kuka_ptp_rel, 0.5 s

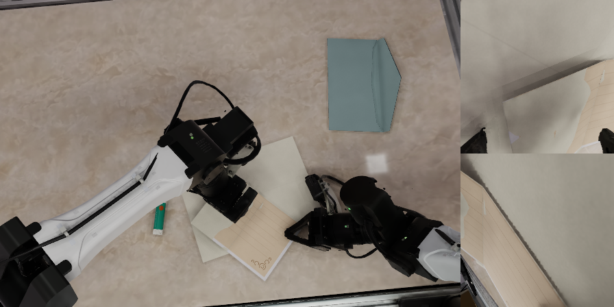R joints 42 95 23 24 -35 66, 174 -114 15, 2 79 -61, -17 -60 -78, 0. L joints -51 136 114 -68 16 -10, 252 11 34, -21 -17 -96, -64 -72 27, 92. Camera 156 -6 752, 25 0 -97, -9 -100 -2

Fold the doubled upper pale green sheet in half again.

R: PTP_REL {A1 0.03, A2 -0.02, A3 -0.05, A4 0.09, A5 0.07, A6 -0.02}
L: PTP_REL {A1 -1.25, A2 -4.24, A3 -2.96, A4 3.54, A5 4.54, A6 -2.68}
L: GRIP(92.9)
